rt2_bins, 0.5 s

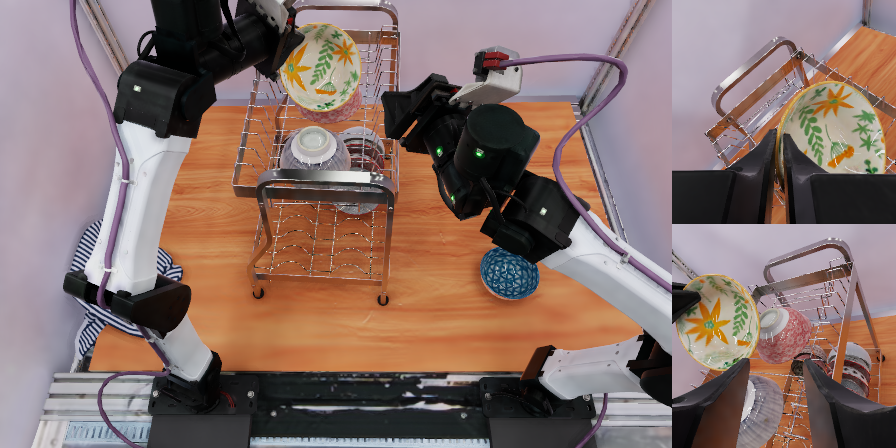R 297 -43 472, 96 28 2, 25 -84 -48, 41. L 387 105 510, 75 -63 -19, -66 -69 -30, 6. Camera -189 30 962, 51 3 -86, 1 -100 -3

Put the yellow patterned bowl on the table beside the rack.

0 128 128 128 128 128 129 132 127 113 124 123 136 127 255
